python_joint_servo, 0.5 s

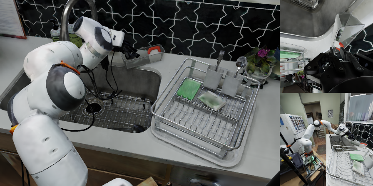R joints 9 43 -52 -91 -15 141 89, 506 598 105, 72 -6 -69, 23 96 16, 30. Camera 1 -210 848, 37 57 -73, 84 -55 0
arm.servo_j([0.157, 0.746, -0.912, -1.590, -0.269, 2.467, 1.557])
arm.gripper.move(0.030)

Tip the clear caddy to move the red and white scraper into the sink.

arm.servo_j([0.101, 0.795, -0.874, -1.579, -0.253, 2.518, 1.559])
